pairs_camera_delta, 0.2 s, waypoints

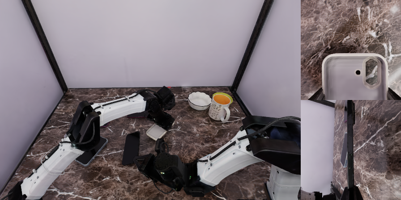R -50 230 626, -73 -9 68, 45 68 58, 8. L 66 120 828, 30 50 81, 76 38 -52, 75. Camera 666, -1 -76 -64

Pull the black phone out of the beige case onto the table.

R: position x=+7 y=+24 z=+25 rotation rx=-0.4 ry=+1.8 rz=-3.7 grip=-8 | L: position x=-4 y=+6 z=+13 rotation rx=+0.6 ry=-2.0 rz=+1.0 grip=-20
